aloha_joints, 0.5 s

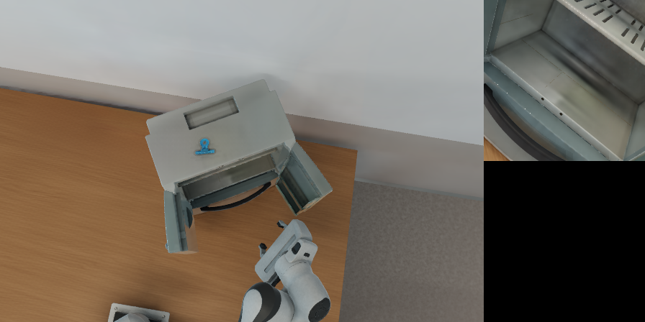R joints 50 -75 -80 -113 -28 115 -52, 414 -402 405, 61 50 -62, 79 -42 44, 78. Camera 317 -326 1740, 22 4 -97, 20 -98 0
[0.880, -1.315, -1.389, -1.965, -0.487, 2.001, -0.911, 1.00]

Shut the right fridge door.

[1.086, -1.327, -1.375, -1.578, -0.231, 1.899, -0.647, 1.00]
